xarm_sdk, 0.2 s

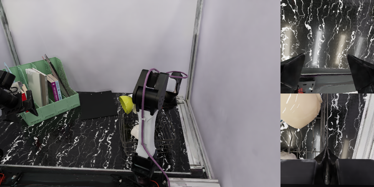R 394 -417 120, 66 11 -74, 17 -98 1, 3. L 210 240 182, 60 -13 -79, 20 -93 30, 92. Camera -547 -319 732, 87 4 -48, 4 -100 0
right.set_servo_cartesian([394.3, -416.5, 120.0, 179.5, -42.2, 10.3])
right.set_gripper_position(24)
left.set_servo_cartesian([210.0, 239.7, 181.5, 159.0, -32.0, 23.3])
left.set_gripper_position(850)

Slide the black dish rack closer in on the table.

right.set_servo_cartesian([386.7, -400.9, 124.0, 180.4, -41.8, 12.6])
right.set_gripper_position(0)
left.set_servo_cartesian([210.1, 239.7, 181.6, 159.0, -32.0, 23.3])
